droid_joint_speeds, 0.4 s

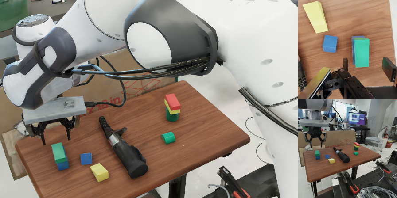R joints 31 35 -10 -103 6 137 29, 608 245 92, 0 0 -100, 19 98 0, 55. Camera -187 406 839, 69 -38 -62, -48 -88 0

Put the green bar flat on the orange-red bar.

[-0.04, 0.18, 0.05, 0.02, 0.01, 0.16, -0.09, 0.36]
